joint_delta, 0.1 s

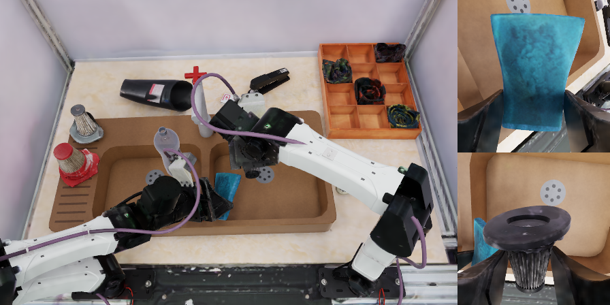R joints 55 94 90 -63 24 43, 246 -43 200, 52 6 -85, 11 -99 -1, 46. L joints -54 58 22 7 -3 -48, 171 34 119, 55 -69 -47, -32 -69 64, 61. Camera -167 -31 964, 49 4 -87, 0 -100 -5

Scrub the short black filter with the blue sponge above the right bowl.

R500499497502496499455 L472509542441451488459
